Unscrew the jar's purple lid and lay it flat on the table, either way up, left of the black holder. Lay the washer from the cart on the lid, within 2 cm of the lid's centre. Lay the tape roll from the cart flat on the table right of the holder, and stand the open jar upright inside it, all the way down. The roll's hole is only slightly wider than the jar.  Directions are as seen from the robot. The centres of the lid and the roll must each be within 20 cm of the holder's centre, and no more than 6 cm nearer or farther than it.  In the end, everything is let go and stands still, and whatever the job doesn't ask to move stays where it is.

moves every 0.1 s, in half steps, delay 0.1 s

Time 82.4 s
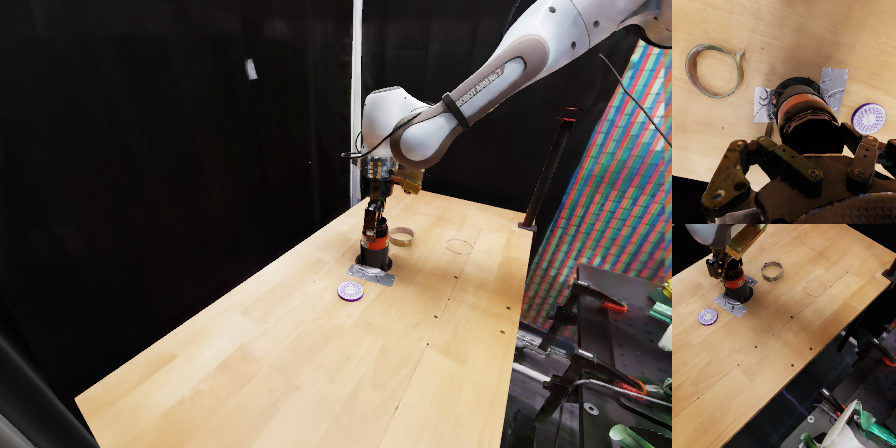C530 R524598407499600500467500405074e622477365

R502498500500500500460
R502498500500500500460
R502498500500500500460
R502498500500500500460
hold
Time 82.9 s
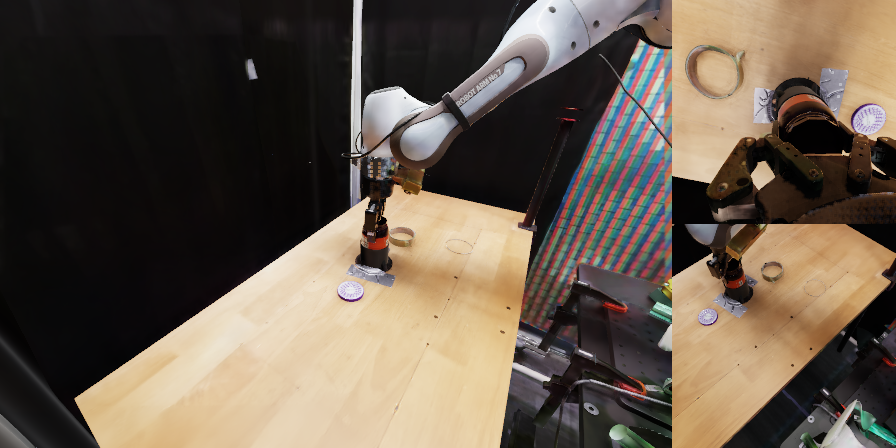C530 R524598407499600500467500405071e622477365

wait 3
R502468500
R502436500
R502406500
R502380500
R509368506
R517366513503498504490
R537400533504498509490
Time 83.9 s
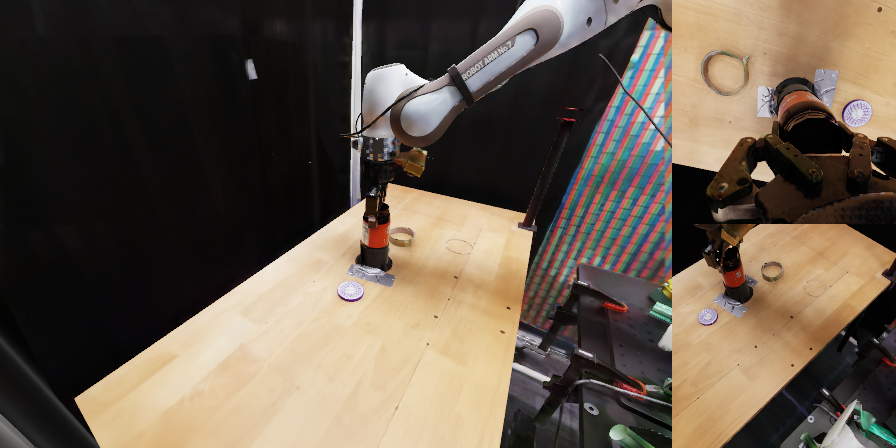C530 R525583407500600500467500406071e626472362

R557436550505498515490
R574466565508500519490
R559482552507500517490
R557486550508500519490
R552482547509498523490
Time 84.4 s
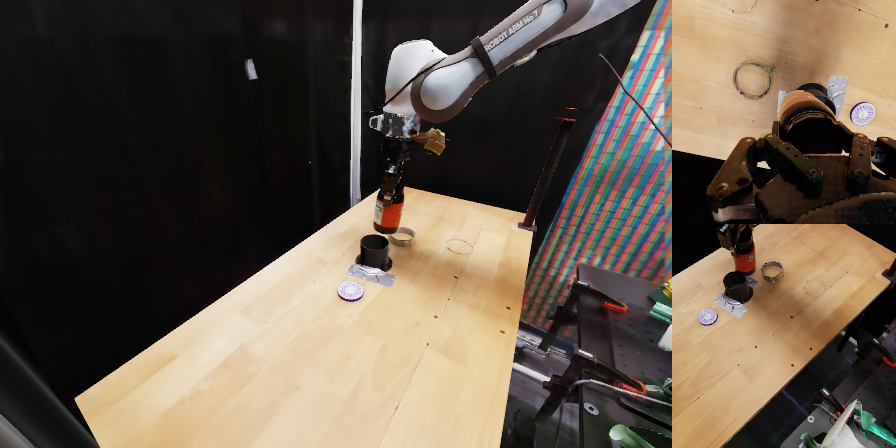C530 R536578417494600501467499406071e634464361

R555476554511498526490
R545472544510498522490
R550476547512500522490
R550480549513500524490
R551484551513498526490
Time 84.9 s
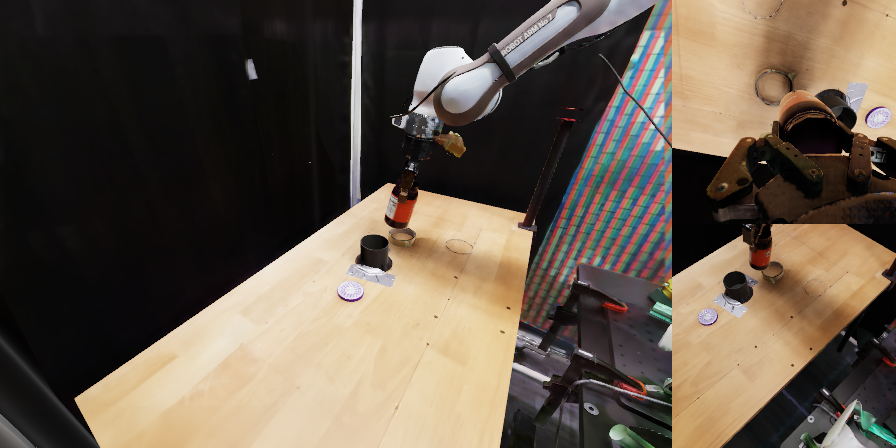C530 R547579426483599504467498406071e641461361

R541484545512498522490
R527496531511498516490
R508504519509500513490
R494508509508500511490
R485510509508498509490
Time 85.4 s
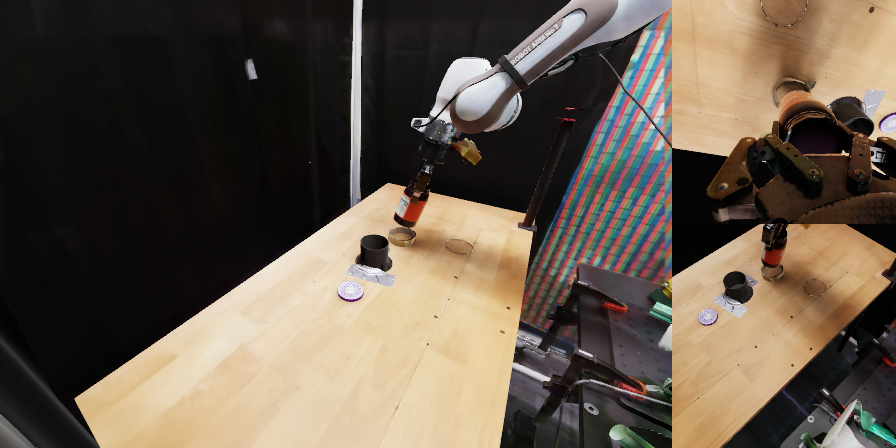C530 R555583431477597506467498406071e645459362

R484508513508498509490
R481506518508498509490
R481504520508500509490
R482504522508500509490
R484502523507500507490
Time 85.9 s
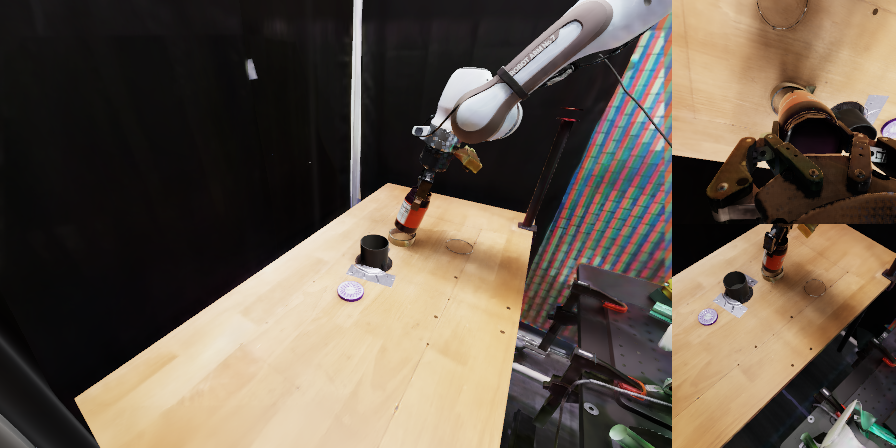C530 R556588430477597506467498406071e644461363

R484502523507498507490
R484496523507498507490
R482490524510498508490
R480486522510498508490
R480484522510500508490
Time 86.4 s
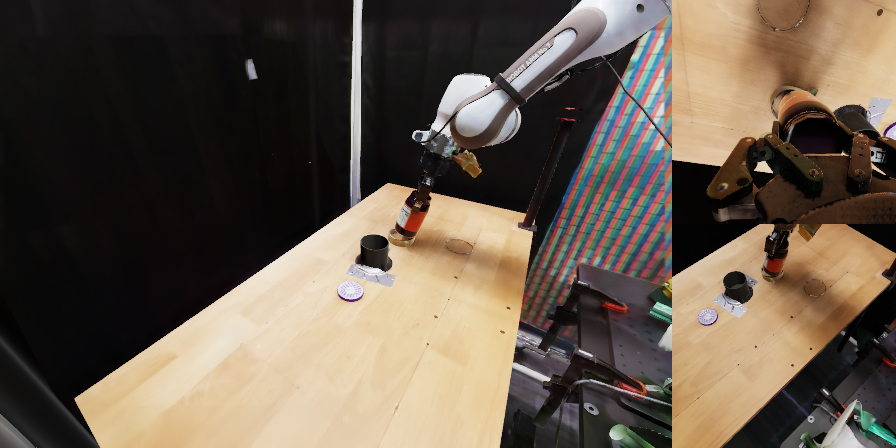C530 R556590431477597506467498406071e643461365

R481482520507500507490
R483482520507500507490
R485486517507498505490
R488488513505498503490
R493492507
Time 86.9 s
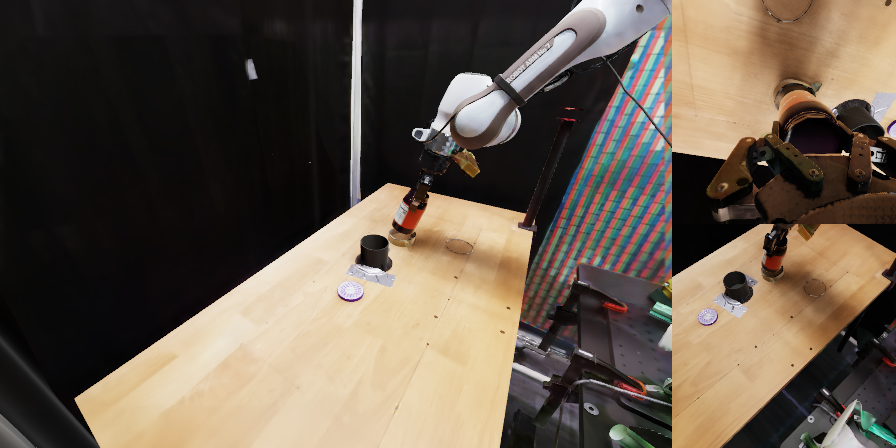C530 R554589433474596509467500406071e643462365

R495494505
R498498502
hold
hold
hold
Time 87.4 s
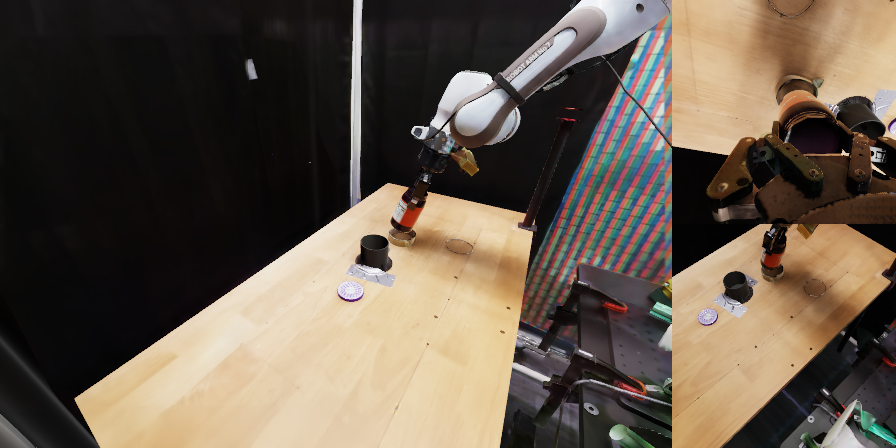C530 R554588434474596509468500405071e643462365

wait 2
R500516498
R498528498497502496490
R500536498
R500538500
R504530501
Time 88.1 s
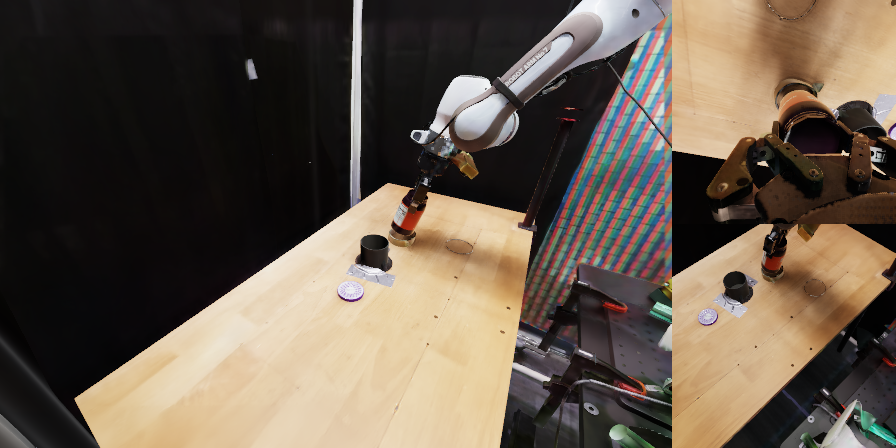C530 R554592432475597507469499405071e643463366

R509520502
R505516503500504492490
R503514504497504486490
R494516503494504479490
R487516505491504473490
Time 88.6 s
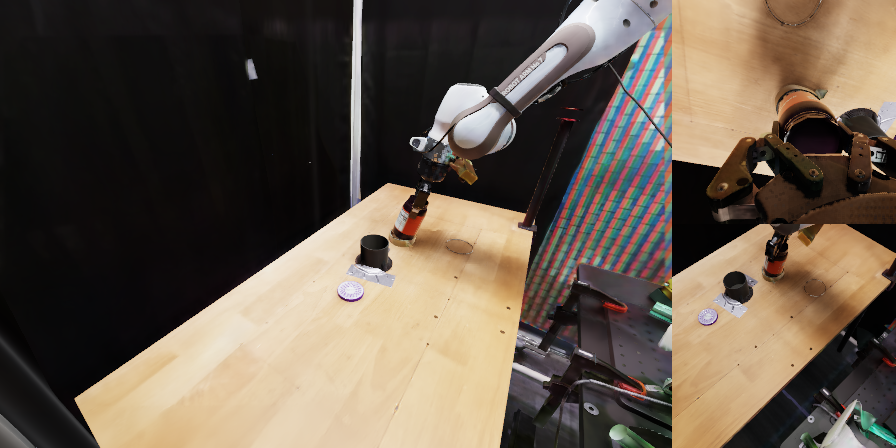C530 R556595433479598507469500405071e641465368

R481516506491504473490
R479516508493504475490
R482516510494504479490
R485516509493506477490
R487516509493506477490
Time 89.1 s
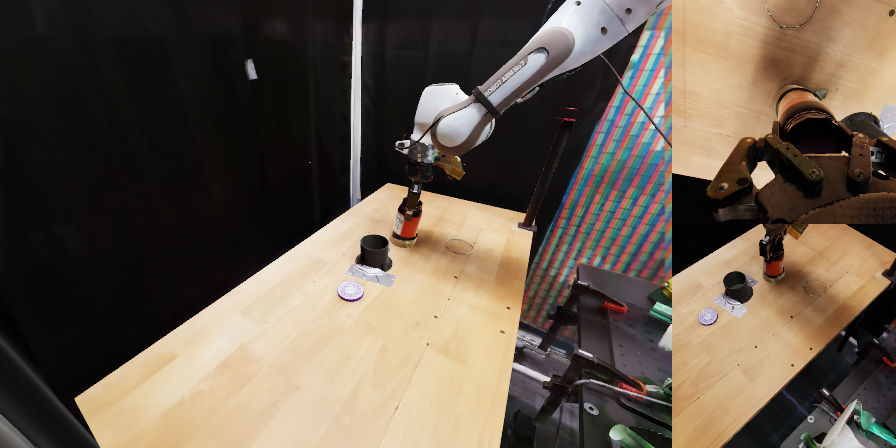C530 R552597433492600502470500405071e635469369

R487516509493506477490
R489512506495504483490
R493510505498504488490
R498506502498504492490
R504504499498504492490
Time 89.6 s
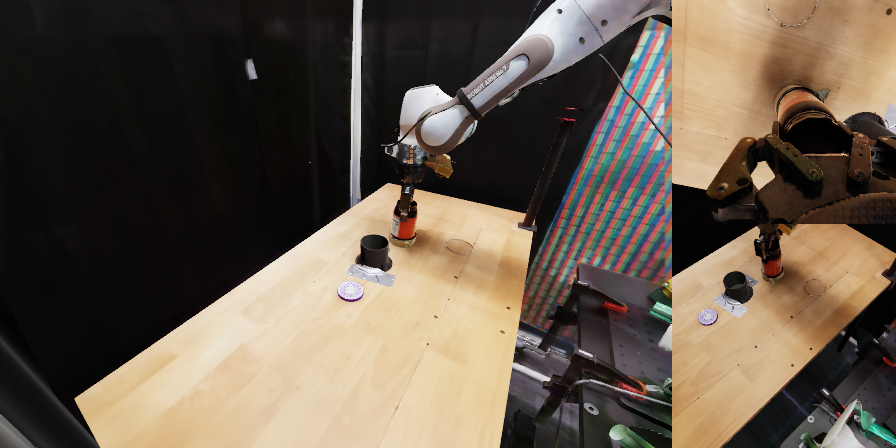C530 R550599435499600500469499405071e632473371

R506502497498504492490
R506500497501504494490
R504500497501504494490
R501502496
hold
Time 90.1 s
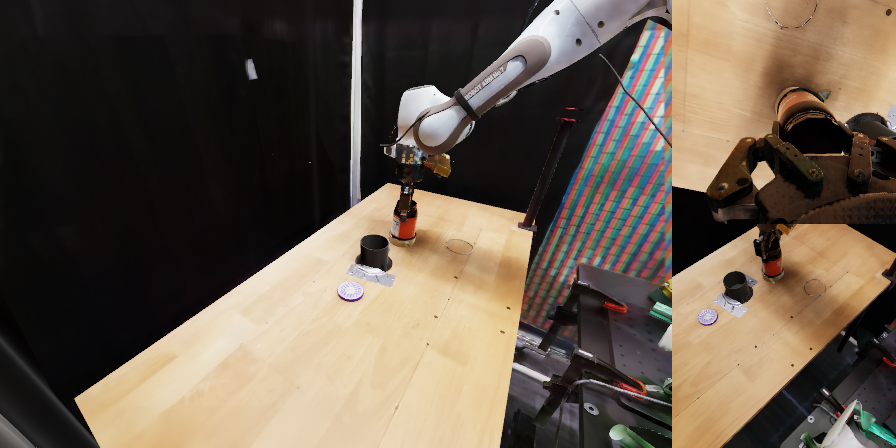C530 R551599434502600499468500405071e631474371

hold
hold
hold
hold
hold
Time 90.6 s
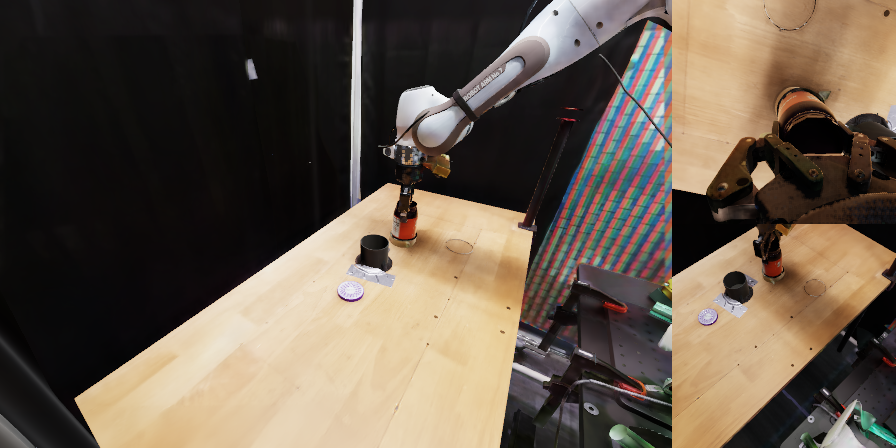C530 R551599434502600500467500405071e630474371

hold
hold
R500498500500500502517
R500498500500500502517
R500498500500500502517
R502500498498500500510
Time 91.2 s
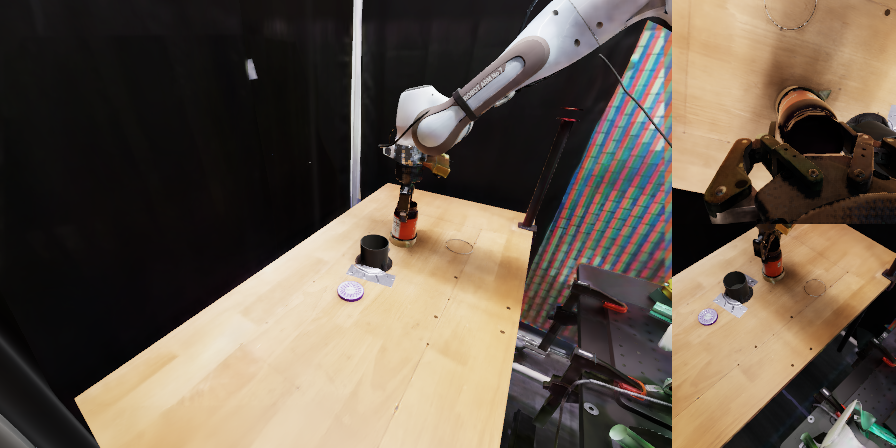C530 R550598435502600500467501406087e630474371

R505506493
R507508493
R507508493
R507508493
R505506493
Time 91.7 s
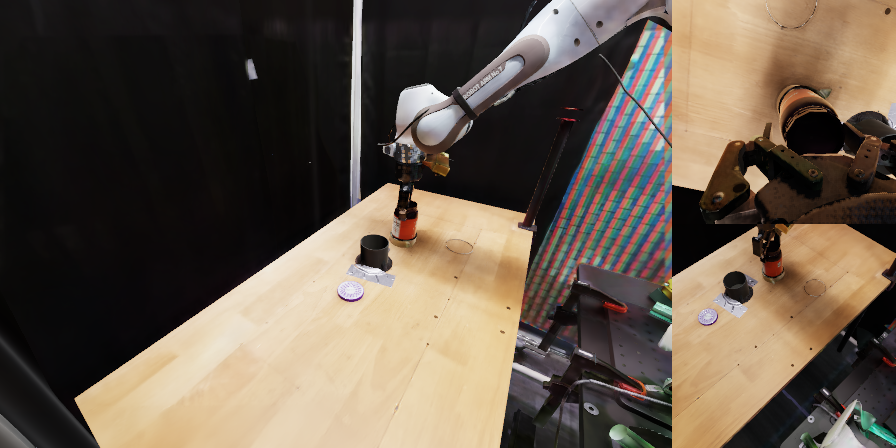C530 R551598435502600500467500406088e630474371

R503504495
R499502496
R500454498
R498408498
R509388472500502498500
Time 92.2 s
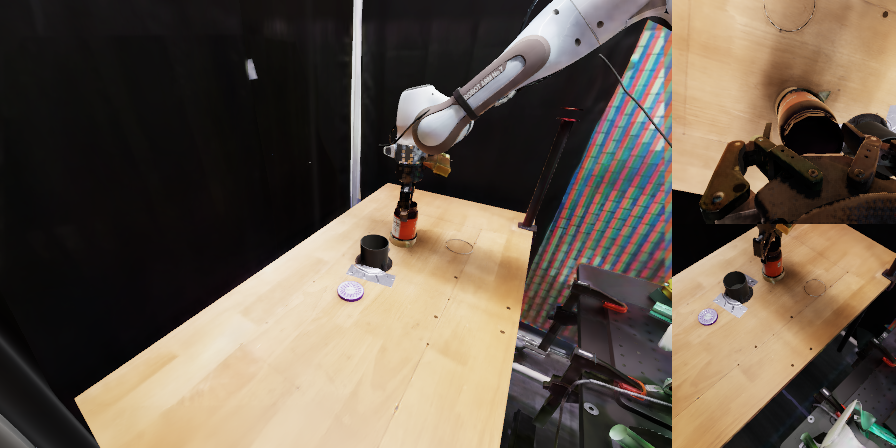C530 R551597434503600499467500406088e631472369

R518382446497504496500
R529424417495506495491
R536468401495510493491
R540502394494512491494
R533512418495510495500
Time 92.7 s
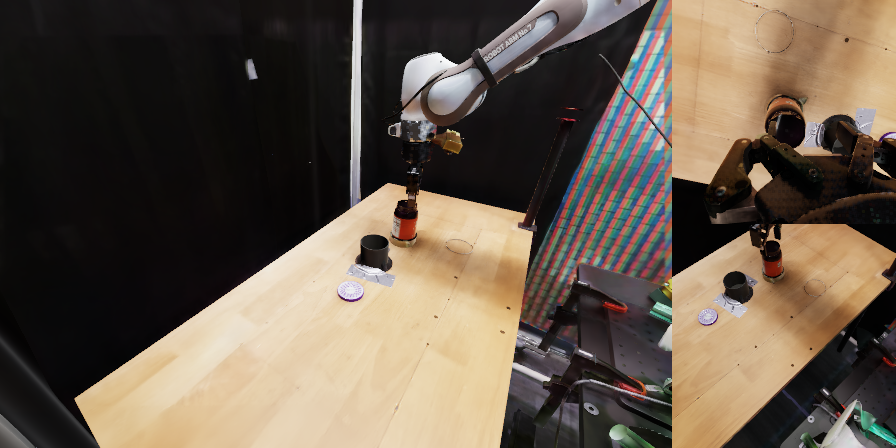C530 R555584423507600497466500406078e636464362

R531512421495510495495
R530510423497512496495
R530508415497512494500
R521502431500510498500
R520502427500510498495
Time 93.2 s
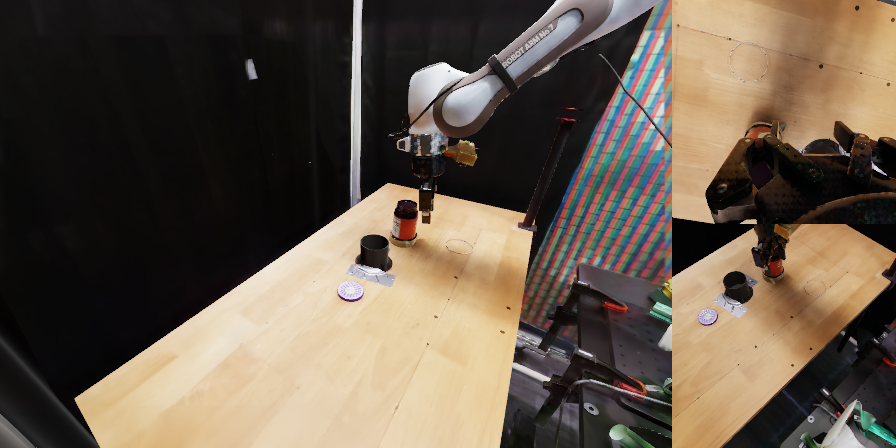C530 R561588409514599493462499407073e637461358

R522504424498512498495
R526508415498514498500
R518504433500512500500
R519504431500510500495
R518506425500512500495
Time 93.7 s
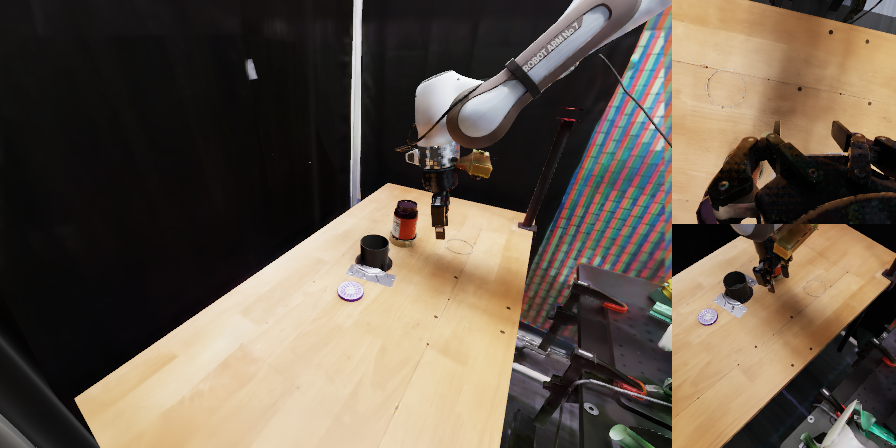C530 R566591395519598490459498409067e639458353

R522508416498512498500
R514504434500510500500
R515506432500512500495
R516506428500512500495
R519510419500514500500
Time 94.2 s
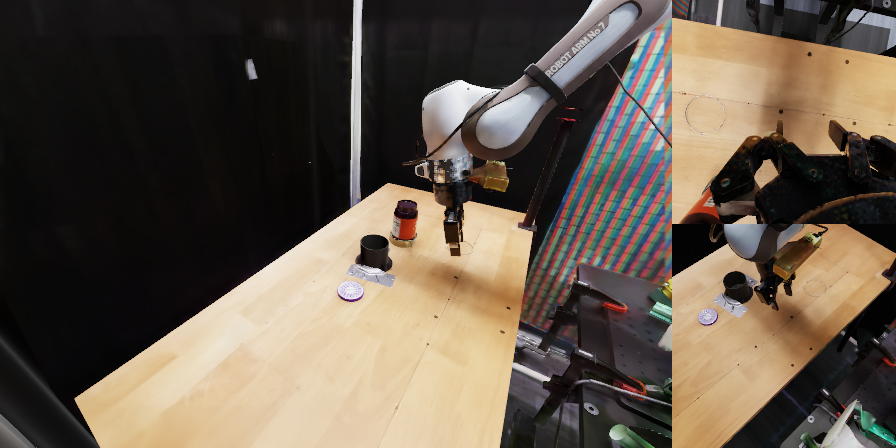C530 R572594382524596486455498411058e640456349

R512506437500512502500
R513506432500512502494
R514506428500512500494
R519508419500512500500
R512504437500510502500
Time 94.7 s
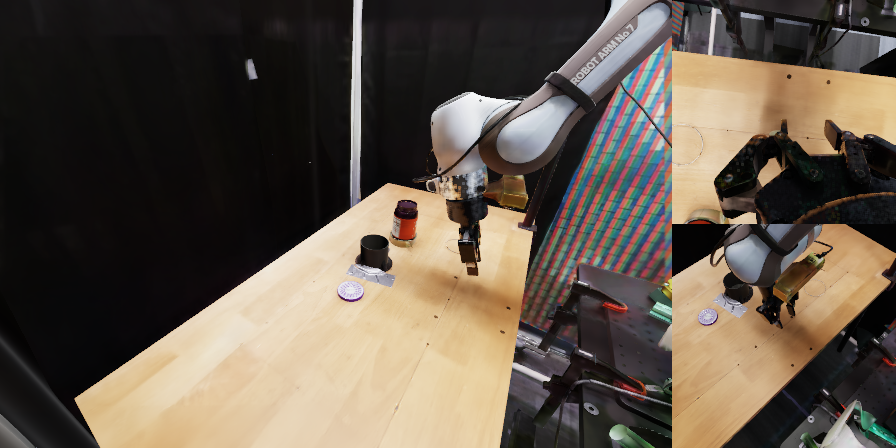C530 R577597368528594482451498413052e640454346

R511504433500512502495
R515506430500514500495
R517510419500514498500
R510506437500512502500
R509506433500512502495
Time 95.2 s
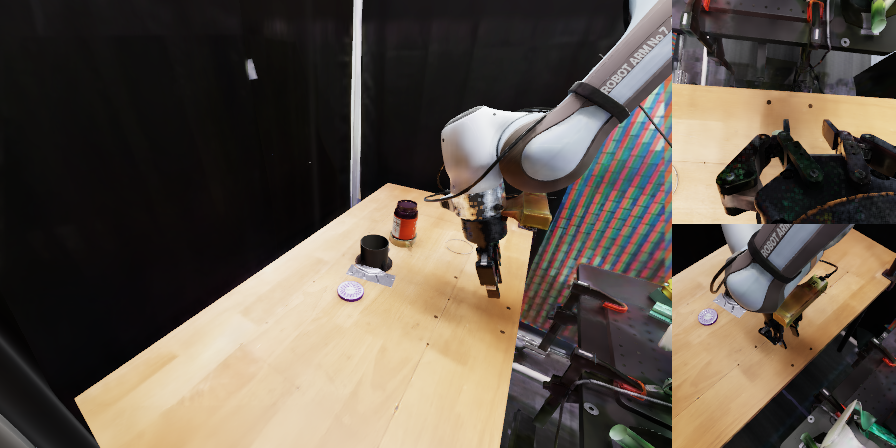C530 R582600354532592479448498415047e640453343

R513506430500512500495
R517510419500514498500
R508506437502512502500
R509508433502512502495
R511508431500512500495
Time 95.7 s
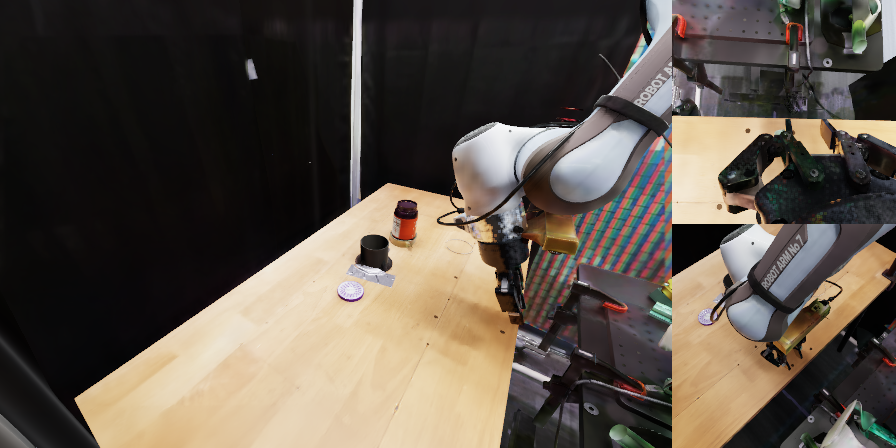C530 R587603341535590476444499417041e640453340

R515510420500514498500
R508506437500512502500
R512512437502512502495
R516516434500512500495
R521518429500512500500
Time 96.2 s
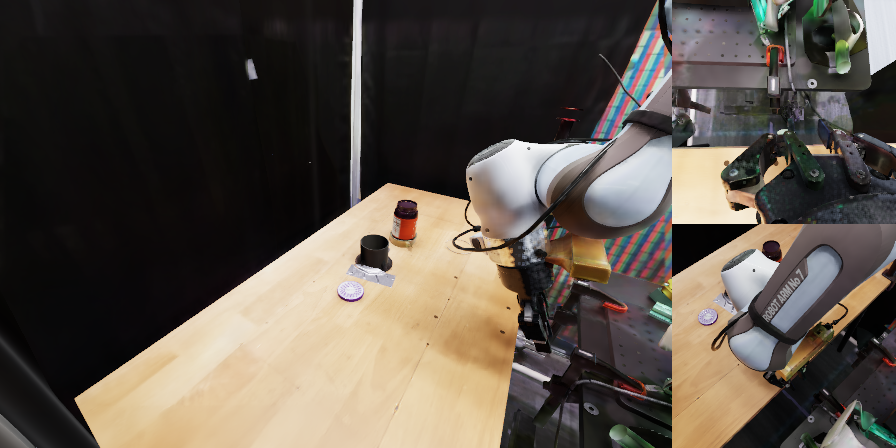C530 R592606328538588472441500419032e639453338

R513516442502510502500
R513520453503510504500
R511522463503508504500
R510524469503508506500
R507522474503508506500
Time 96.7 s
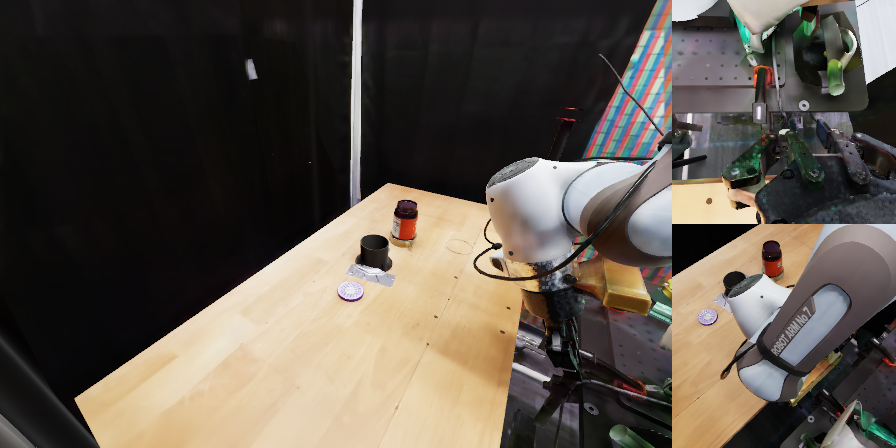C530 R599609319539587471440501420032e638453336

R504520477503508506500
R500518480503506506500
R496516480503506506500
R494514481501506506500
R492514481501506506500
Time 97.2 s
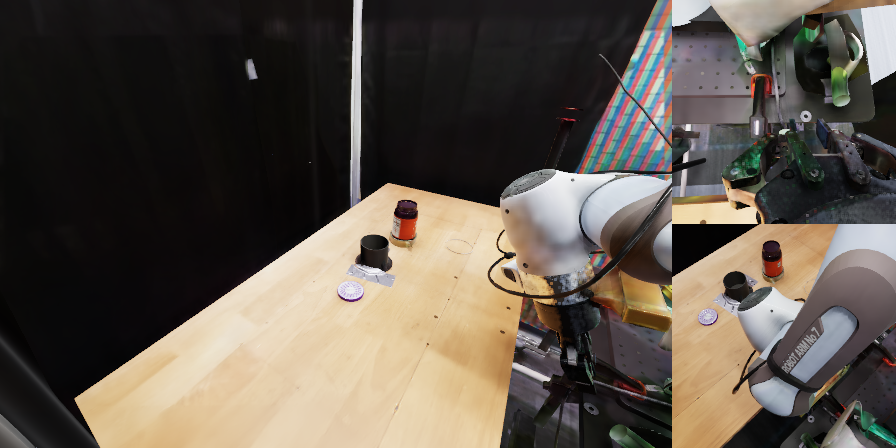C530 R602612316539587471440501420032e638453335

R493514483501506506500
R489512488503506506500
R488508490503506506500
R484506493503506506500
R482504493503506506500
